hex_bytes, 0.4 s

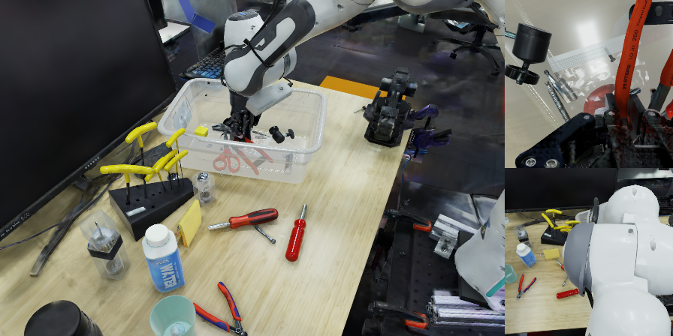R -23 662 865, 0 100 0, -70 0 -72, 17. Camera 690, 0 67 74, 100 0 0

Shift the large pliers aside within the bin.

8017F97FC7F88047FCFEA
